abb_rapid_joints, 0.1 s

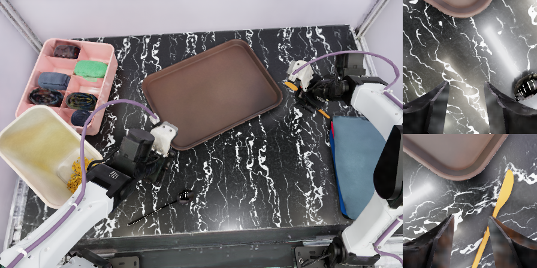R joints -6 115 79 -27 -31 -63, 461 -288 64, 45 48 -75, 86 -48 20, 42. L joints -30 77 42 -20 3 3, 265 147 80, 48 -34 -81, -56 -83 1, 42. Camera 40 33 856, 37 -1 -93, -6 -100 -1
T_ROB_R: MoveAbsJ [-5.9,114.6,79.0,-27.4,-31.4,-63.0], vmax, fine, tool0;
T_ROB_R: g_MoveTo 41.8;
T_ROB_L: MoveAbsJ [-30.3,77.0,42.4,-20.2,3.1,3.2], vmax, fine, tool0;
T_ROB_L: g_MoveTo 41.8;

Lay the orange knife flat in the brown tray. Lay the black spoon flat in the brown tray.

T_ROB_R: MoveAbsJ [-7.8,115.5,84.4,-29.3,-31.1,-54.6], vmax, fine, tool0;
T_ROB_L: MoveAbsJ [-33.1,69.9,38.8,-21.3,11.4,10.5], vmax, fine, tool0;
T_ROB_L: g_MoveTo 42.2;
